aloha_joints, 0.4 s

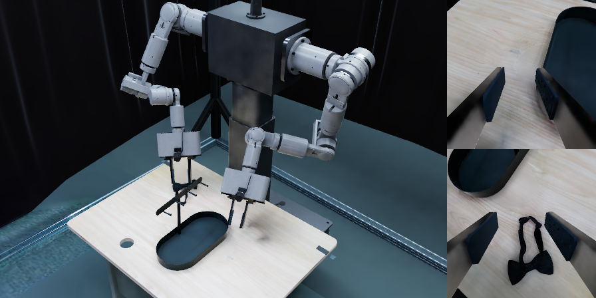R joints -63 82 36 -106 22 84 27, 347 -56 106, 33 38 -86, 58 -80 -13, 56. L joints -71 -104 150 -103 64 90 -68, 367 232 76, 63 24 -74, 36 -93 0, 36. Torso joints 156. Base. Camera 1365 1062 1276, -62 -55 -56, -66 75 0
[-1.235, -1.815, 2.626, -1.801, 1.121, 1.563, -1.190, 0.38, -1.106, 1.425, 0.625, -1.859, 0.380, 1.471, 0.477, 0.60, 0.156, 0.000, 0.000, 0.000]

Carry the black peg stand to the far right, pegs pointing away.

[-1.253, -1.818, 2.652, -1.772, 1.114, 1.582, -1.224, 0.38, -0.956, 1.310, 0.640, -1.579, 0.862, 1.054, -0.177, 0.60, 0.156, 0.000, 0.000, 0.000]
